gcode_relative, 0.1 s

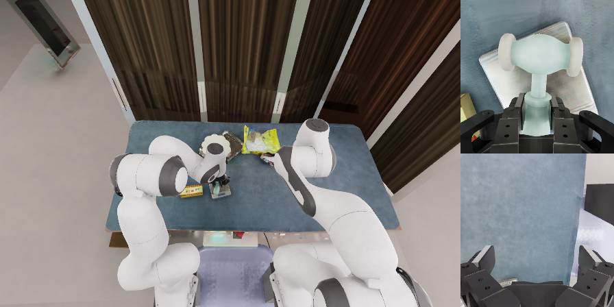R 334 -246 318, 1 1 -100, -100 -1 -1, 85. L 446 70 42, 0 0 -100, -15 -99 0, 22. Camera -168 40 1224, 57 -3 -82, -3 -100 1

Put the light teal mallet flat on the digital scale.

T2 G91 G1 X0.0 Y0.0 Z0.0 A0.0 B0.0 C0.0 S4.9
